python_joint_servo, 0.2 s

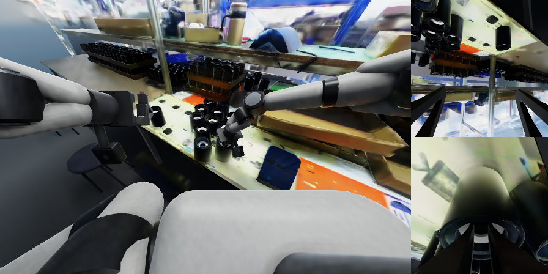R joints -83 37 -90 -103 -46 -32 -47, 433 -37 107, 21 6 -98, -26 97 0, 18. L joints 41 72 119 -141 19 -67 -84, 322 253 361, 78 2 -63, -2 100 0, 89. Torso joints 560. Base. Camera 62 58 537, 69 1 -72, 0 -100 -1
right.servo_j([-1.440, 0.647, -1.569, -1.794, -0.810, -0.566, -0.824])
right.gripper.move(0.018)
left.servo_j([0.715, 1.251, 2.084, -2.467, 0.326, -1.177, -1.471])
left.gripper.move(0.089)
torso.move(0.560)
base.move(0.000, 0.000, 0.000)

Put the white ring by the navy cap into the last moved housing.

right.servo_j([-1.427, 0.594, -1.543, -1.705, -0.743, -0.654, -0.848])
right.gripper.move(0.028)
